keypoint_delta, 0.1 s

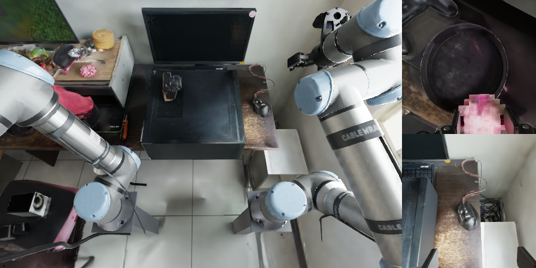R 339 495 523, 1 87 49, 100 -1 0, 88. L -862 786 531, -10 98 18, 86 -1 50, 53. Camera 926, 0 87 49, 100 0 0

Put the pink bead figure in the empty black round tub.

L480529496465501480533500520
